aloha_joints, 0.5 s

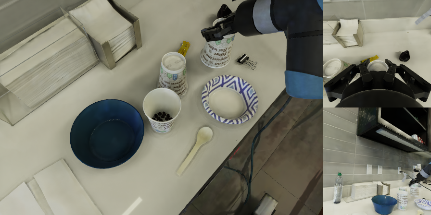R joints -214 -76 116 -170 -67 -25, 647 -155 134, 71 1 -71, 0 -100 -1, 53. Camera 391 230 548, 35 -28 -89, -64 -77 -2
[-3.732, -1.325, 2.029, -2.965, -1.162, -0.441, 0.62]

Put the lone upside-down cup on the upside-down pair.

[-3.707, -1.475, 1.889, -2.683, -1.178, -0.420, 0.62]
